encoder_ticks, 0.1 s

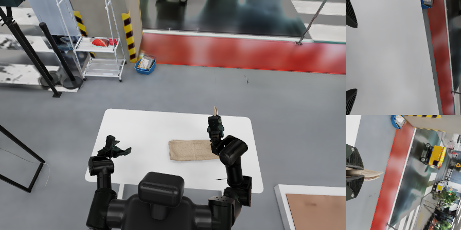R joints -31 -26 -2 -134 -63 88 -47, 572 -266 383, 93 -9 -34, 2 -96 29, 11. L joints -2 10 16 -108 -16 46 -54, 510 299 74, 71 -38 -59, -43 -90 7, 96. Camera -124 -39 1370, 57 2 -82, 6 -100 2
1691,1747,2031,518,1333,3054,1508,11,2028,2162,2230,814,1867,2570,1433,96

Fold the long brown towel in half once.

1696,1790,2189,517,1404,3029,1423,6,2028,2162,2230,814,1867,2570,1433,96
